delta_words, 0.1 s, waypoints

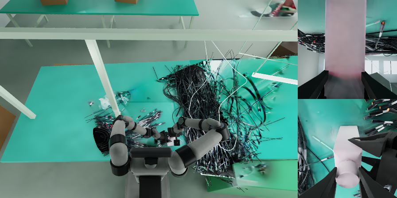R 216 1198 463, 0 100 1, -100 0 -7, 30. L 207 1271 462, 82 56 6, -7 -1 100, 37. Camera 1374, 2 83 56, 100 -2 0

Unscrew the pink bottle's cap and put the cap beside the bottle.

R away 2 ccw 6 close 9 L right 0 tipleft 1 close 9
